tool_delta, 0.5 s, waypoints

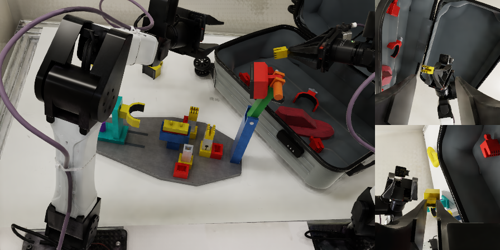R 344 499 703, -71 35 61, 33 93 -15, 12. L 132 484 714, 67 29 69, 0 -92 38, 51. Camera 710, 10 76 64, 99 -13 0

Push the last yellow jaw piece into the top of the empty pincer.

R460443615518480545488 L500500500500501500501
